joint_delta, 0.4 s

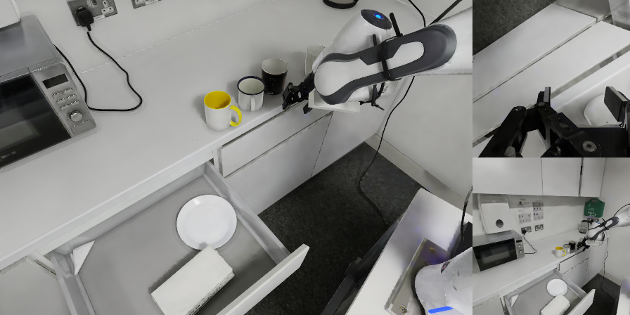R joints -23 2 10 -135 20 157 13, 574 -123 82, 37 5 -93, 62 73 29, 66. Camera 277 491 710, 39 -46 -80, -76 -65 0

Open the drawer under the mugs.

R400595472535825546309515
